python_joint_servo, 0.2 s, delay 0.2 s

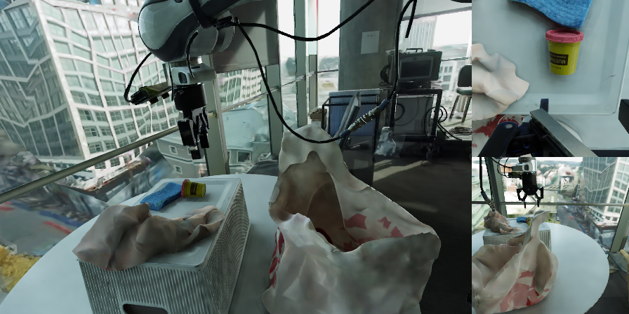R joints 12 39 3 -65 -6 105 151, 727 175 279, 1 -5 -100, 71 -70 4, 70. Camera 168 424 470, 80 -50 -34, -56 -82 -11
arm.servo_j([0.217, 0.689, 0.060, -1.129, -0.099, 1.828, 2.634])
arm.gripper.move(0.070)

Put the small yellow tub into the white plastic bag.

arm.servo_j([0.224, 0.777, 0.066, -1.013, -0.062, 1.794, 2.644])
